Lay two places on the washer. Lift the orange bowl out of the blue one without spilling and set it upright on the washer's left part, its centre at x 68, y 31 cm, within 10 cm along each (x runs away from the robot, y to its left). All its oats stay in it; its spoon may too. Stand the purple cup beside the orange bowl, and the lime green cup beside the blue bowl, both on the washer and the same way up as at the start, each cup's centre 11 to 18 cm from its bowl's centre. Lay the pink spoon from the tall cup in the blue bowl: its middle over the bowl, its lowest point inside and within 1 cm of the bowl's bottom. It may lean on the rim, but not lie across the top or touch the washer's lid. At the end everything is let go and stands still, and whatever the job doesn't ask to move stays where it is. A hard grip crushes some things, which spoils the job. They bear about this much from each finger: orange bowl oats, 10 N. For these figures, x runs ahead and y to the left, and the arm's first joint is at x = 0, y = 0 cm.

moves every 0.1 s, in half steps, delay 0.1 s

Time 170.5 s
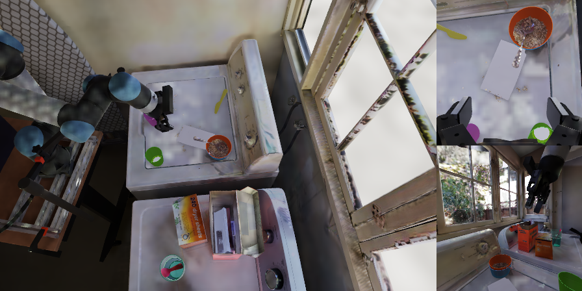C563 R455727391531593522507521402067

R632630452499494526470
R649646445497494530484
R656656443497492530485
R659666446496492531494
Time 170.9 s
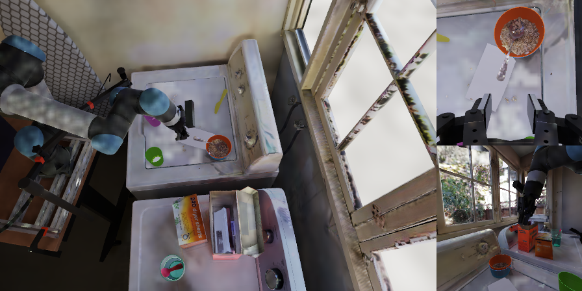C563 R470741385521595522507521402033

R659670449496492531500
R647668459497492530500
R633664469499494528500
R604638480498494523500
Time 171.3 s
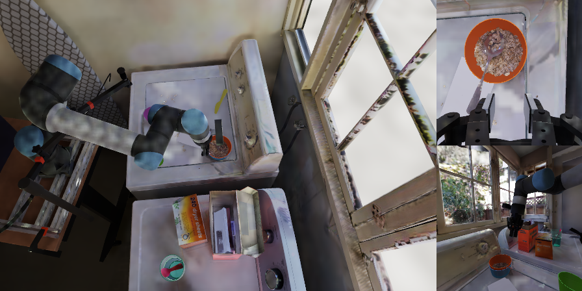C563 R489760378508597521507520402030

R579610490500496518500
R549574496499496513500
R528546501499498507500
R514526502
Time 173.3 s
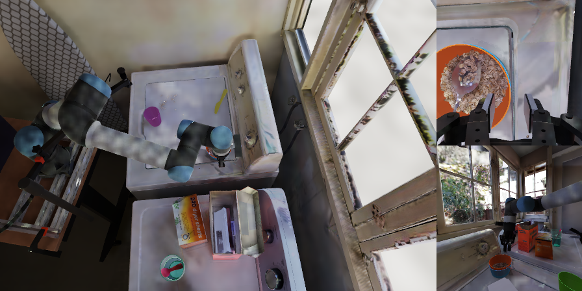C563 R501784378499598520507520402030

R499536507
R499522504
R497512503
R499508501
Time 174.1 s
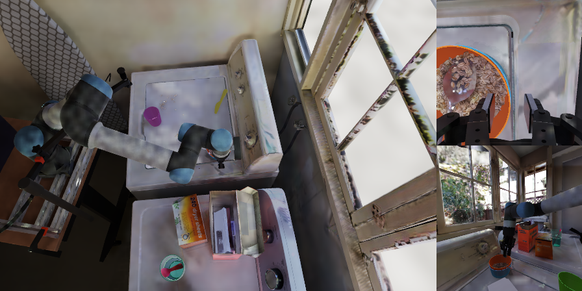C563 R500790379499598520507520402030

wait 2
R500500500500500500470
R500500500500500500470
R500500500500500500470
hold
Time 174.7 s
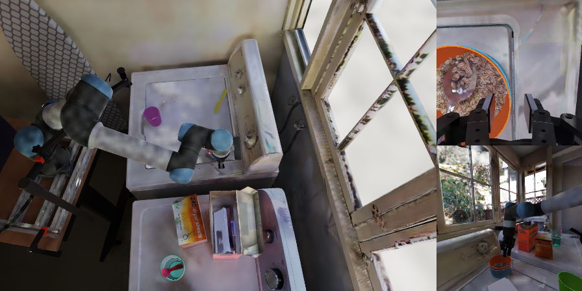C563 R500790379499598520507520402025

R500500500500500500481
R500500500500500500495
hold
hold
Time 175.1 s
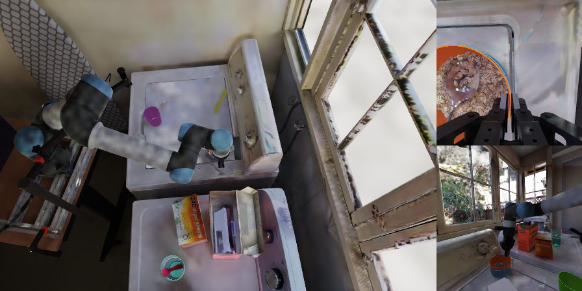C563 R500790379499598520507520402004

R500492500
R500484500
R500462500
R500438500
R501418499
R501400499
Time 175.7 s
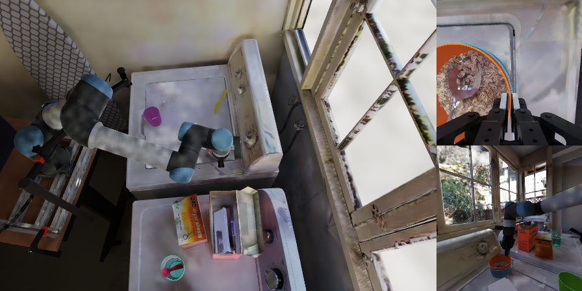C563 R500788379498598521507521402004

R503404497
R503414497
R503434497
R503450497
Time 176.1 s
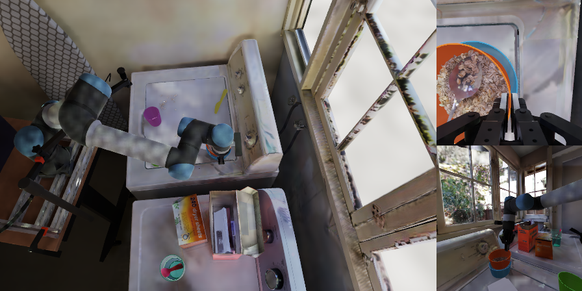C563 R500780379497598521507521402003

R504462498
R504468498
R503472497
R501480499
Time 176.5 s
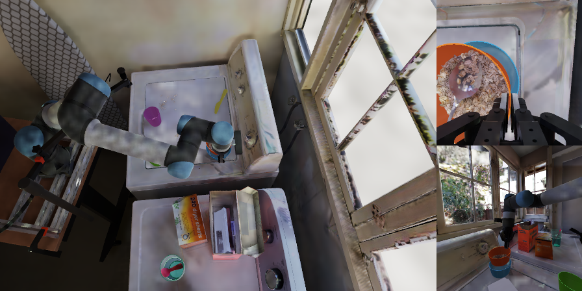C563 R500776379498598521507521402003

R501490499
hold
hold
R500506500
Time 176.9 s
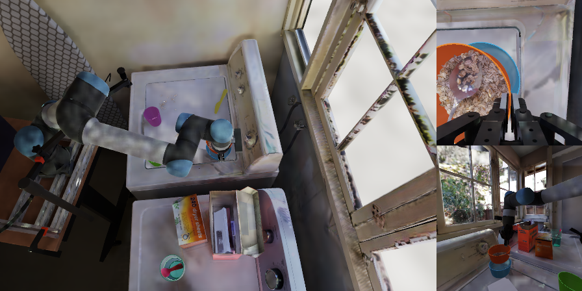C563 R500773379499598520507520402003

R500506500
R500506500
R500506500
R499506499
R499506499
R500506500
R500506500
R500506500
R500506500
R500506500
R500506500
R500506500
R500504500
hold
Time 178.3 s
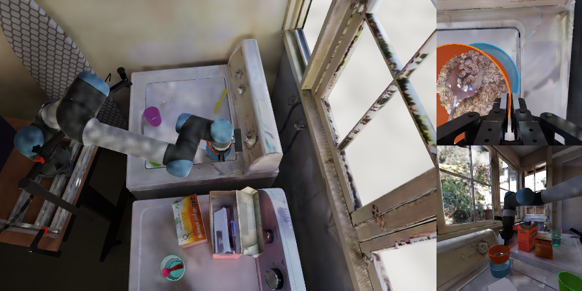C563 R500774379499598520507520402003

hold
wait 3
R496498507
R494498516
R485498540
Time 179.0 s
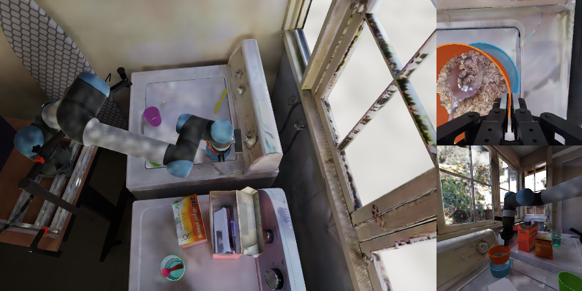C563 R500775379498598520507520402003

R475498564
R463494598
R454490626
R444488649
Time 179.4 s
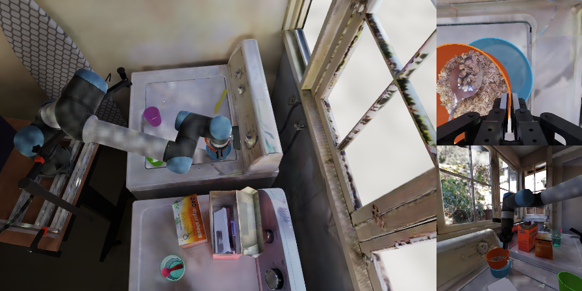C563 R498776385498598520507520402003

R439488663
R436488673
R435488678
R433488679
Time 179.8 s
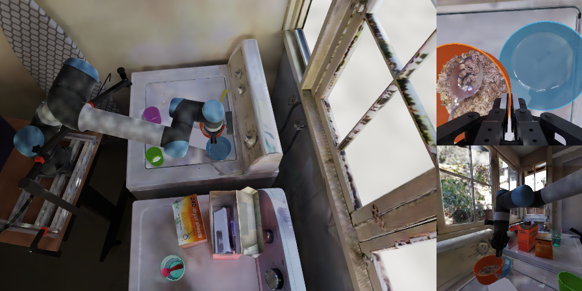C563 R491777403497598520507520402003

R432486681
R432486681
R432486681
R432490681
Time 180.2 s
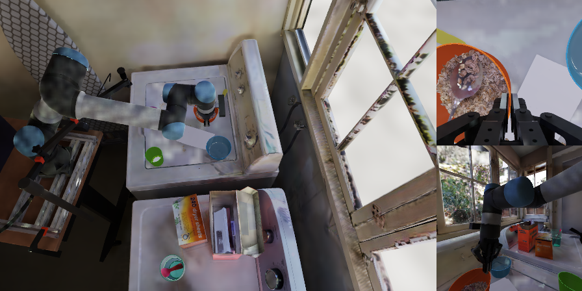C563 R483777425497598520507520402003

R432492681
R435500668
R439508658
R451522623
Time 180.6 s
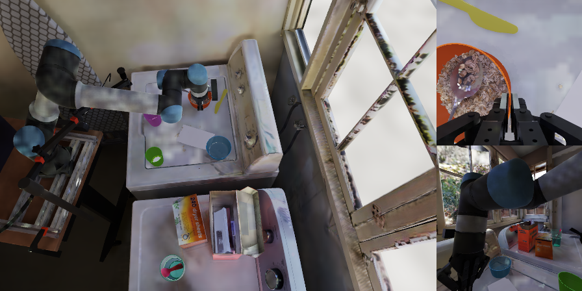C563 R476778445497598520507520402003

R464532594
R475546561
R485560538
R491560522
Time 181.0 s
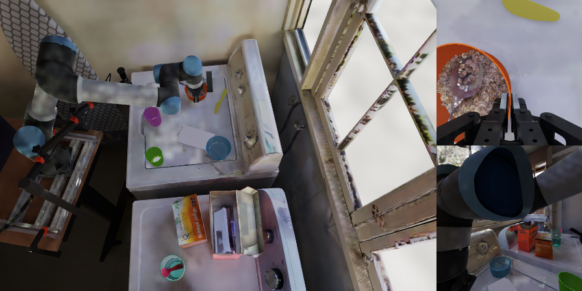C563 R471782457498598520507520402003

R495554512
R496538507
R496524504
R496514504
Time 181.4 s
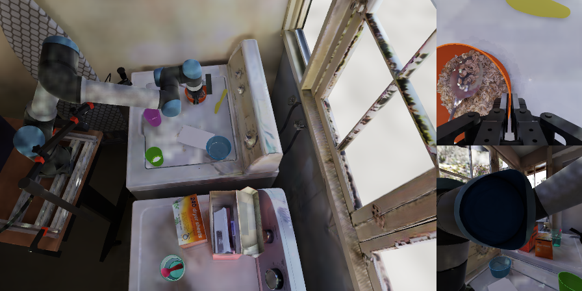C563 R471789459499598520507520402003

R496508504
R496506504
R496504504
R496504504
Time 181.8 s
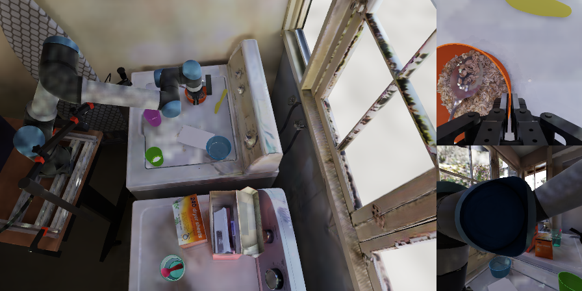C563 R471790459499598520507520402003

R497502503
hold
hold
hold
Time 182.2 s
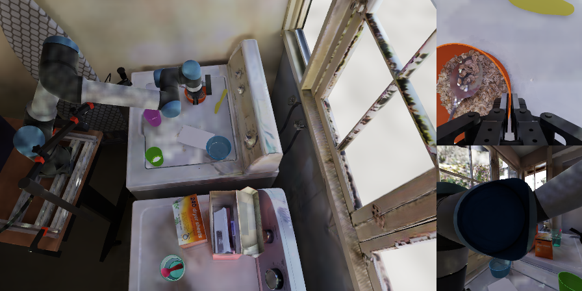C563 R470790459499598520507520402003

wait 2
R501498499500500500540
R501496499500500500540
R501484496499502501540
R501470493497504503540
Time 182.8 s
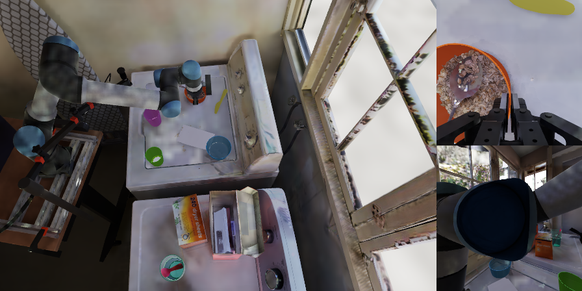C563 R470790459499598520507520402009

R496438483496508504540
R491408474492514506540
R451398456489518506540
R412396440486524509540
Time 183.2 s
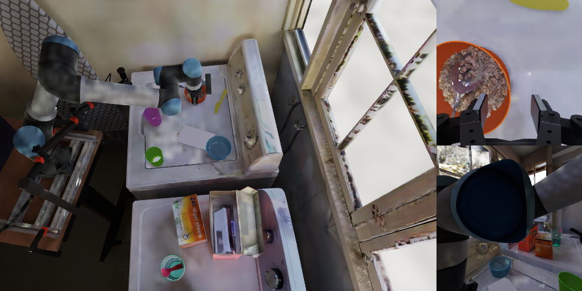C563 R469786458496598519504519402047

R364414424484528509534
R328436413482530511521
R304452407481532512507
R291464404481532512500
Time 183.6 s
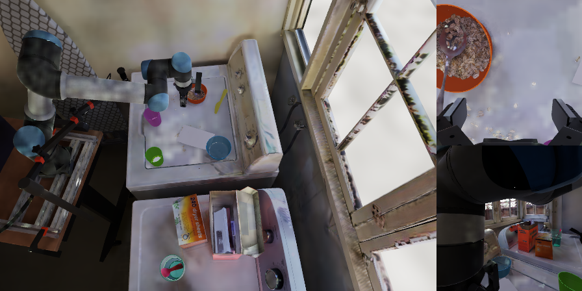C563 R455777451493599513493512401084

R297472409481532512500
R306476414482530511500
R343482429486524509500
R378484444489520506500
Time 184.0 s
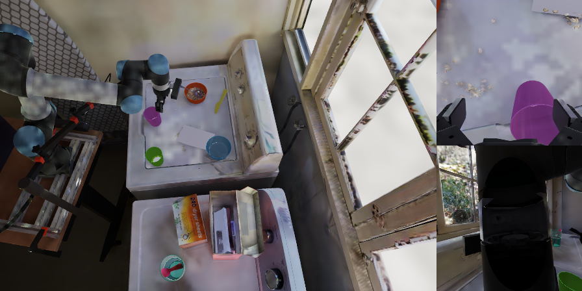C563 R431774440488599506480504402085

R421486462493512505500
R452488476496508502500
R475490486
R488490489
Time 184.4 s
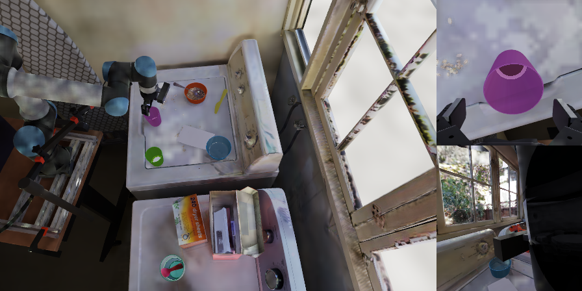C563 R419773435485599504474500403085

R495490493
R498490493
R500492494
R500494497
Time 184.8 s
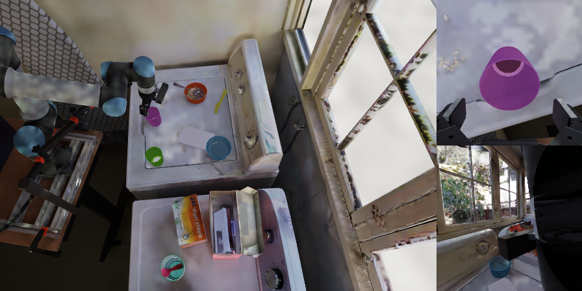C563 R418773435486599503473499404085

hold
hold
hold
hold
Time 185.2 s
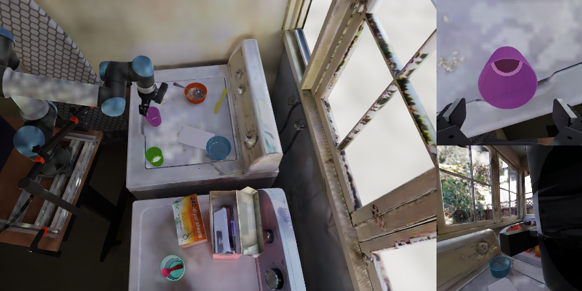C563 R418772434486599503473499404085

hold
R501512501
R500520503
R500548503
R497572503
R497588503
R497594503
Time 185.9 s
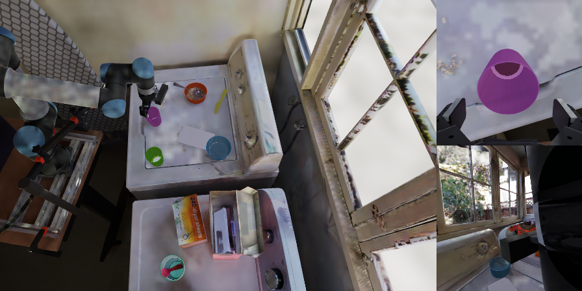C563 R418775434487599503473500404085

R497586503
R496574504
R496554504
R496538504
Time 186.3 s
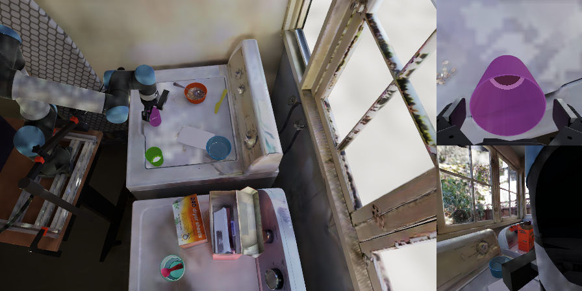C563 R418785434487599503473500404085

R497526503
R497518503
R497512503
R497508503
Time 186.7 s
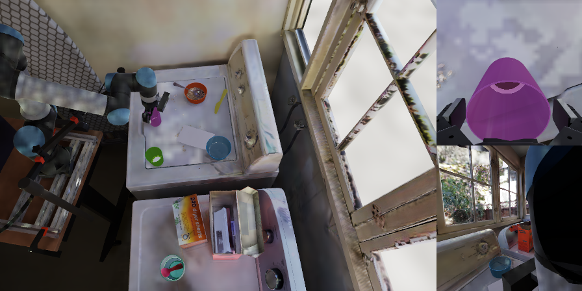C563 R418788434487599503473500404085

hold
hold
hold
R500496500
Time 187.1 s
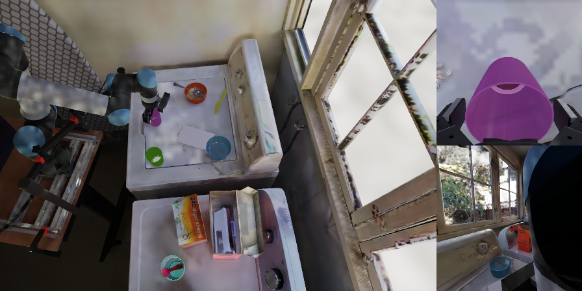C563 R418789435486599503473499404085

R501496499
R501496499
R501496499
R501496499
R501496499
R503496500
R503496500
R503496500
R501496499
R501496499
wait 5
R500500500500500500482
R500500500500500500482
R500500500500500500482
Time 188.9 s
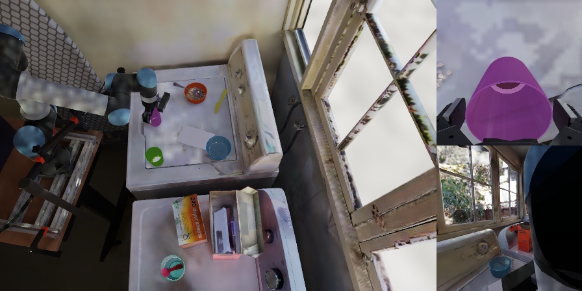C563 R418789435486599503473500404085

hold
R500486500500500500493
R500474500
R524454503500500503500
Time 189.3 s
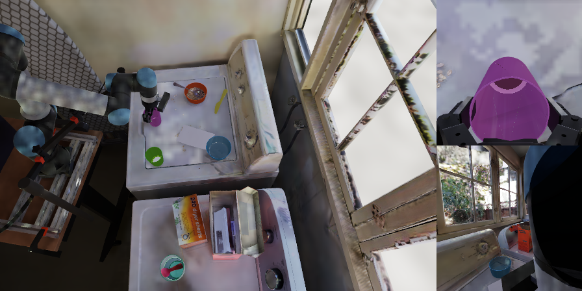C563 R418788435486599503473500404067

R551438506499500504500
R598446510497500506500
R638460514498500509500
R670480518498500509500
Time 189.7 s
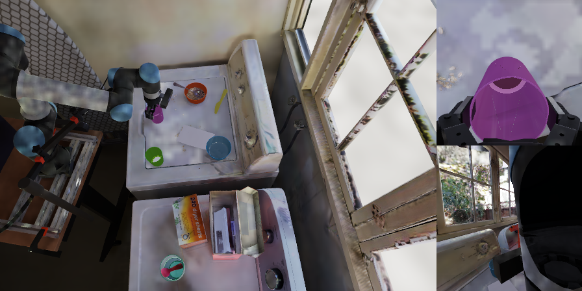C563 R423781435486599503473499404067

R688496521498500511500
R691508524498500511500
R688518524498500511500
R650538519498500509500
